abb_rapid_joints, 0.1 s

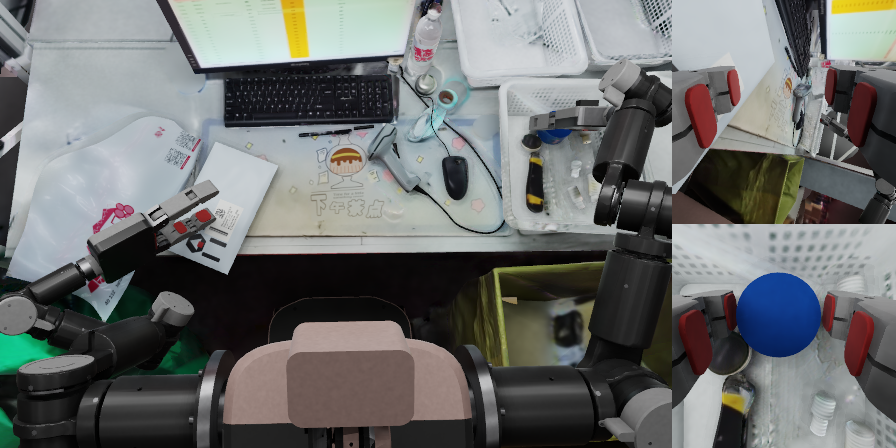R joints -157 -79 -125 36 -140 -60 149, 624 -565 33, 40 -3 -91, -8 -100 0, 94. L joints -104 -99 36 -128 -65 124 -33, 405 289 122, 58 -71 -39, 25 -30 92, 95. Camera 84 12 1121, 26 -1 -97, -2 -100 0
T_ROB_R: MoveAbsJ [-156.8,-79.3,-125.0,36.1,-140.1,-59.6,149.4], vmax, fine, tool0;
T_ROB_R: g_MoveTo 94.0;
T_ROB_L: MoveAbsJ [-103.8,-98.7,35.8,-128.3,-65.2,124.3,-33.1], vmax, fine, tool0;
T_ROB_L: g_MoveTo 95.2;

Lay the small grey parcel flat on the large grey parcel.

T_ROB_R: MoveAbsJ [-156.6,-79.3,-125.0,36.2,-140.1,-59.6,149.2], vmax, fine, tool0;
T_ROB_R: g_MoveTo 94.2;
T_ROB_L: g_MoveTo 98.7;
